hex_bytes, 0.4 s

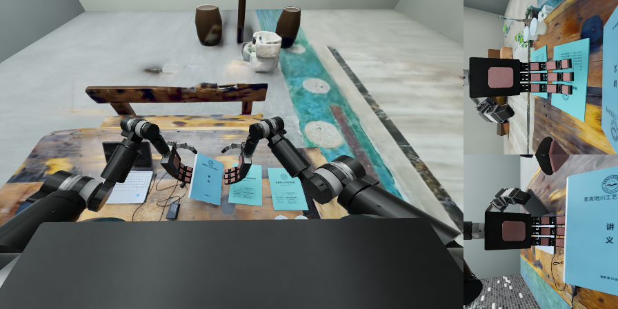R -53 716 443, -43 51 74, -41 62 -67, 117, tips -37 85 166, 68 207 223, 65 234 199, 63 254 167. L -202 724 444, 39 50 78, -33 -71 62, 117, tips -32 -92 164, 57 -215 209, 52 -241 183, 50 -260 151. Base. Camera 963, 0 84 55, 100 0 0

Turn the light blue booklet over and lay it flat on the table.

88C8498387FA8517AB00980080080080080080080080080080080080086D76E86380489C8C509A800800800800800800800800800800800800800800802
